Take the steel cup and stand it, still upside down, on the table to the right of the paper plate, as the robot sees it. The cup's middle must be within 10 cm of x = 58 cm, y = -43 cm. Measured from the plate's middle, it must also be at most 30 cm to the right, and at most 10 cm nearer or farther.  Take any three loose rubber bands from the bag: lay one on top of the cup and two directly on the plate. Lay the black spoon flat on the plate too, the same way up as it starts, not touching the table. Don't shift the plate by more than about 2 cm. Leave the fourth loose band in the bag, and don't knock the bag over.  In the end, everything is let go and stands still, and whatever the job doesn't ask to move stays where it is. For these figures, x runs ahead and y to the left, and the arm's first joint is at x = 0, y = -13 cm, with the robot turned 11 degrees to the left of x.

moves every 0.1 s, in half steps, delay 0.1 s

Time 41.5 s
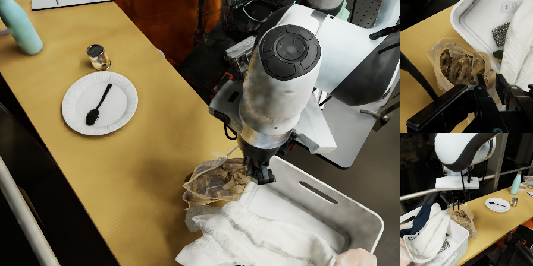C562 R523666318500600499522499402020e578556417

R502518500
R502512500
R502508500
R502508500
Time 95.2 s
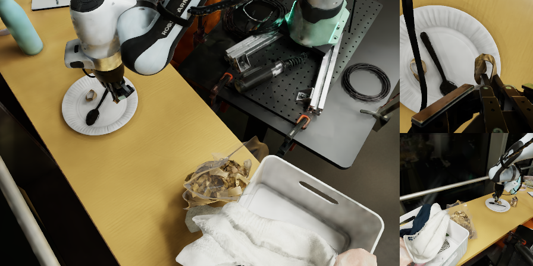C562 R441707388496600502578504437009e538575415

R460562503497498492491
R468560496496500494491
R474556494494500494491
R476552494494502494491
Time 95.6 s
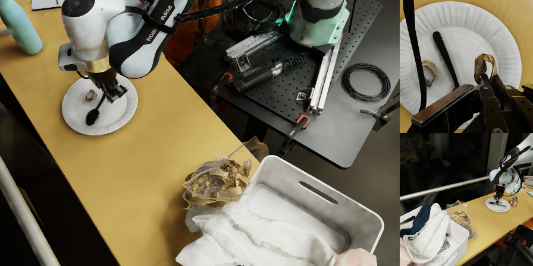C562 R435714391498600502579503439009e532581415

R478548493494502496491
R483544491494502496491
R485542487494502496491
R487542487494502496491
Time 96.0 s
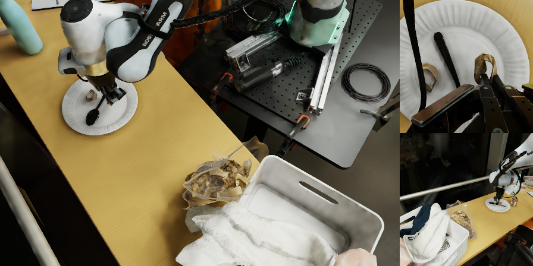C562 R435717392499600502579503439009e530584414

R487542487494502498491
R487542489494502498491
R487538489494504498491
R485532489494504498491
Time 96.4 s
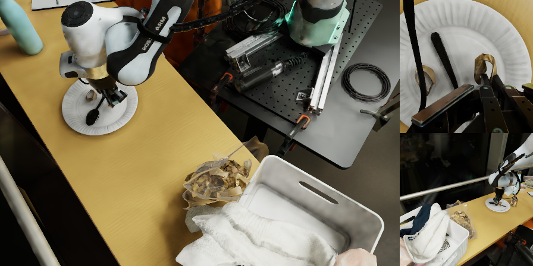C562 R435720392499600503579502439009e529586414

R485526489494504500491
R485524489494502500491
R487522489494502500491
R487524489494502498491
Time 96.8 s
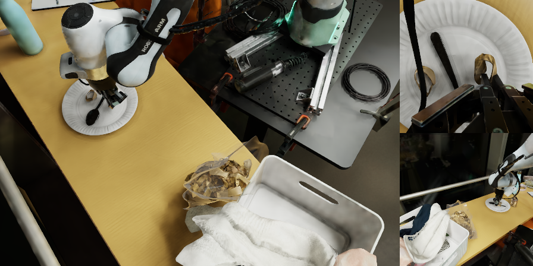C562 R434721391499600502579502439009e528587414

R489522491
R490516495
R494510498
hold
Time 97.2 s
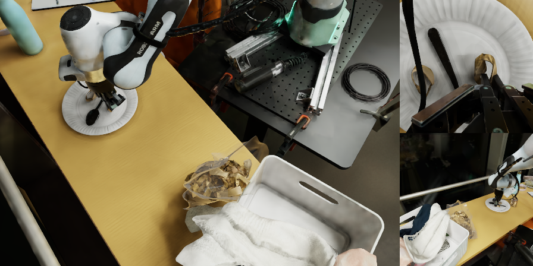C562 R433724391500600500579500438009e527589414

hold
R504500498
R506498500
R506498500
R506498500
R506498500
R506498500
R506498500
R506498502
R504498502
